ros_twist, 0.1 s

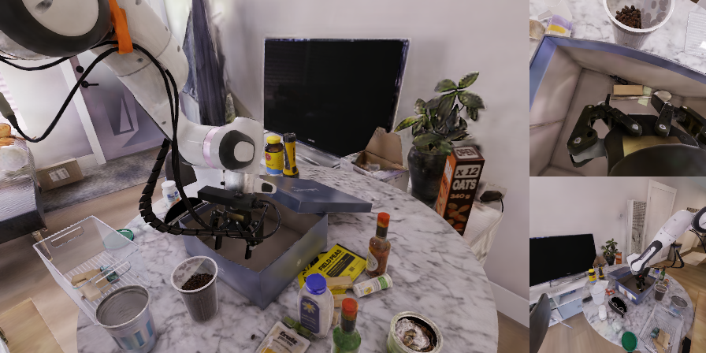R 519 34 52, -42 -10 -90, -23 97 0, 88. Camera 160 -420 578, 66 59 -47, 64 -77 -7

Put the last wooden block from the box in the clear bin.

twist: {linear: {x: -0.017, y: -0.006, z: -0.039}, angular: {x: 0.00, y: 0.00, z: 0.00}}
gripper: {position: 0.088}
